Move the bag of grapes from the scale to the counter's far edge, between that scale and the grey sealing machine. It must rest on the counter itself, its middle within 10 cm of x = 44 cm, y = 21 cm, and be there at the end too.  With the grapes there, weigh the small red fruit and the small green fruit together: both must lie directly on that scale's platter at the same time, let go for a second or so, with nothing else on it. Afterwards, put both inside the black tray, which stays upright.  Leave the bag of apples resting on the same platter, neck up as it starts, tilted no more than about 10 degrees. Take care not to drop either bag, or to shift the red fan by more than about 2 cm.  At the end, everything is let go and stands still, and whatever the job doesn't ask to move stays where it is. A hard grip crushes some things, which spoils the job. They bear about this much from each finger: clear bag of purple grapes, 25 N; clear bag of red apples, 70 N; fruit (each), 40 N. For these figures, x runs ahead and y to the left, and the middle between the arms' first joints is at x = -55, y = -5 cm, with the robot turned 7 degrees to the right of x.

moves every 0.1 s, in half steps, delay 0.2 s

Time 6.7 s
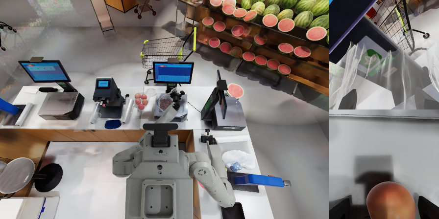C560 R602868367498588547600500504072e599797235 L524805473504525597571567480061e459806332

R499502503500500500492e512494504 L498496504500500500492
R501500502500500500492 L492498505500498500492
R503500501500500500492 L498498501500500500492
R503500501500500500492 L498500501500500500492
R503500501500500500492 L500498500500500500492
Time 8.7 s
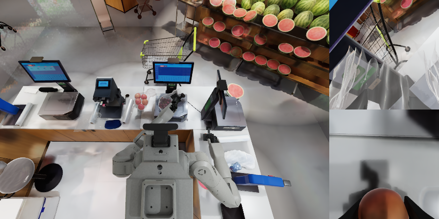C560 R601855368498588548600500505042e606791235 L530805467529525593565566462038e445807334

R470454505503490501500e550458508 L492504479501522502500
R468450506502486499500 L499502472501530502500
R457448511504484500500 L495502463501536502500
R448448515504484500500e549462525 L490502462501536502500
R443456515503482501500e560452535 L484504463503536501500
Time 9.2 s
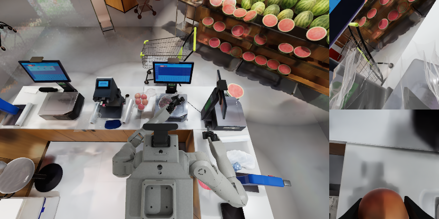C560 R595842369494587549599500512042e615784236 L535805457554525581551566446038e432807335

R441456516504478500500 L482504464503534501500
R450464515506482498500 L481504462501534502500
R455472512504486500500e545462537 L480506461501536502500
R469484508503490501500e549454535 L478504462501534502500
R490486506501494497500e547450532 L476504466501532502500
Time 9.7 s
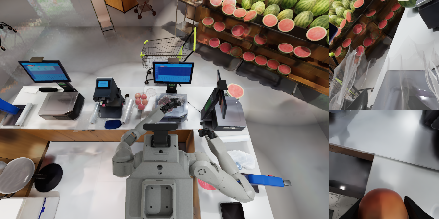C560 R582833372486586550597501526042e625777243 L535805444578524557530566431038e418804336

R503492505 L480504477501522502500
L485504491501512502500
R496500498e531458518 L492502498500504500517
R496500498e539446525 L494502502500500500517
Re538446526 L497502507503490505511
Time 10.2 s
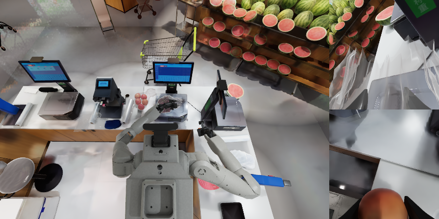C560 R580831374485585550596500528042e632770248 L533805437589524539514566427040e410802337

R499496503 L498504508506482510500
R496498500 L499502506509474513500
Re526460522 L503502501509470513500e516518480
Re531452526 L504504502509470513500e523520480
L509504499506470513500
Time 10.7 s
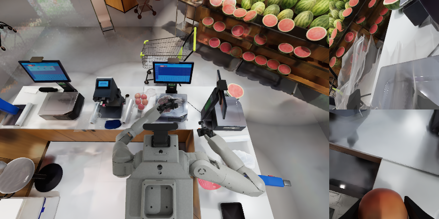C560 R580831374485585550596500529042e637764252 L530805441579529554519572433053e410802336

L506502501504468514500
L504498502504468514500
Re517472515 L500498504502468515500
Re517470515 L500500504500468514500
L502500503500468514500
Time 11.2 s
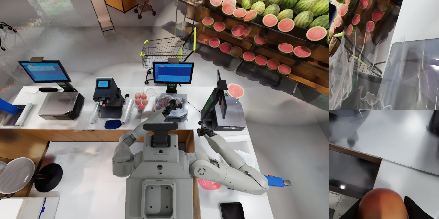C560 R580831373485585550596500529042e640759254 L528807443554536576526579444053e416805334

L500498504500468514500
L502494506500472512500e558512494
L500496507499476510500e559514488
L504502500498486504495
Re506488506 L510506494497498499495
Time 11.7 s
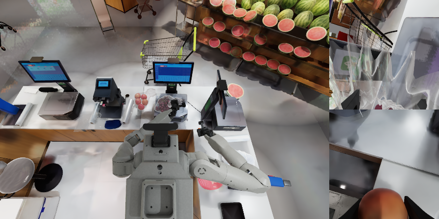C560 R580831373485585550596500529042e641756256 L526806445526541588530583453053e426807334

Re506488506 L501506497499500498492
L499506498500500500492
L501504497498500501492
L500502500498500501492
L498500501500500500492
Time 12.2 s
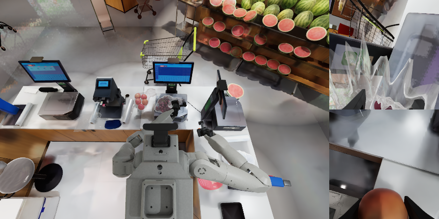C560 R579831373485585550596500529042e642755257 L527807444522542588531583453041e430808333

L500502500500500500492
L500504500500500500495
L500500500500500500495
L500500500500500500506
hold
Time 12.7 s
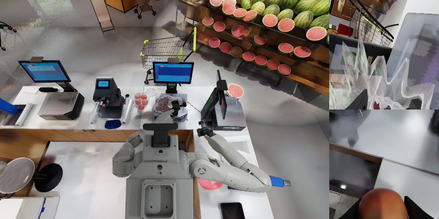C560 R579831373485585550596500529042e642755257 L527807444522542588531583453038e430808333

L497484499502500506500
L496466500503500512500
L493448500505500516500e526506493
L490430504510500515500e523502499
L488420503515506519500
